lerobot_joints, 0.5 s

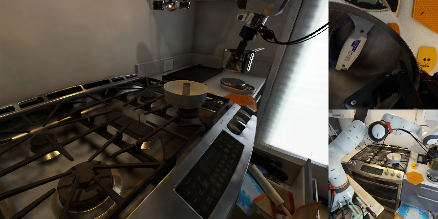R joints -18 53 -21 -60 34 119 -80, 723 -384 175, 25 7 -97, -56 82 -8, 8. Camera 163 409 333, 74 -49 -45, -53 -85 4
{"j1.pos": -18.5, "j2.pos": 52.8, "j3.pos": -21.5, "j4.pos": -60.5, "j5.pos": 33.8, "j6.pos": 118.7, "j7.pos": -80.4, "grip.pos": 9}

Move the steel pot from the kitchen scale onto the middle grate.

{"j1.pos": -15.0, "j2.pos": 45.6, "j3.pos": -22.2, "j4.pos": -67.5, "j5.pos": 32.3, "j6.pos": 119.2, "j7.pos": -80.0, "grip.pos": 0}
